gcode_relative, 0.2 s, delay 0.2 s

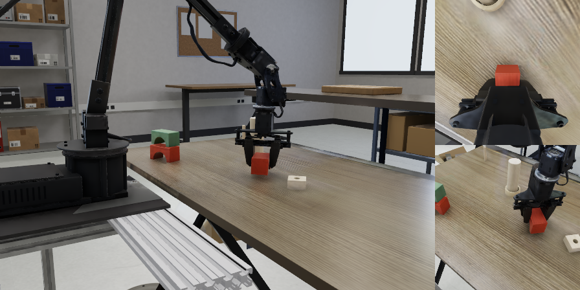R 281 -45 27, -3 0 -100, 73 -68 -2, 29. Camera -142 -599 186, 50 84 -19, 86 -51 0

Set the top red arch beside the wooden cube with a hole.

G91 G1 X2.5 Y-0.1 Z-2.1 A0.0 B0.0 C0.2 S19.8
